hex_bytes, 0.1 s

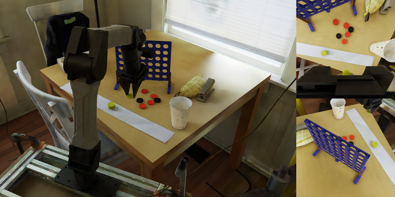R -68 582 834, 10 98 18, 89 -1 -45, 28. Camera 726, 0 59 81, 100 0 0

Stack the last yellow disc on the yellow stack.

7F67A982780D7FD7C6D71
